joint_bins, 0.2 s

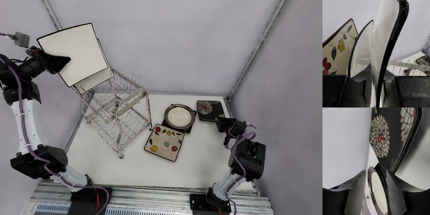R joints -24 105 45 39 -23 73, 462 -409 99, 94 0 -33, -32 -16 -93, 36. L joints 31 95 114 4 61 -27, 425 383 540, 85 -50 16, -52 -85 10, 11. Camera -99 -57 874, 64 3 -77, 6 -100 1

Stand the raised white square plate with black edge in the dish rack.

130 138 136 127 129 129 102 128 128 129 126 127 129 0
